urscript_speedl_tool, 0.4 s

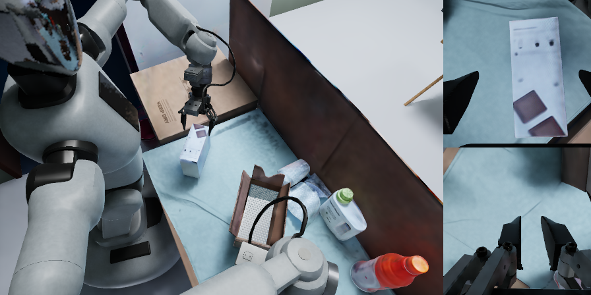R 115 749 63, 1 100 3, 37 -3 93, 21. L -89 799 545, -11 87 -48, -95 5 30, 95. Camera 1005, 0 86 52, 100 0 0

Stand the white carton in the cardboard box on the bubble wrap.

speedl(in_tool([0.000, 0.000, 0.000, 0.00, 0.00, 0.00]), a=5) # right
rq_move(198) # right
speedl(in_tool([-0.014, 0.027, -0.002, 0.00, 0.08, -0.11]), a=5) # left
rq_move(9) # left
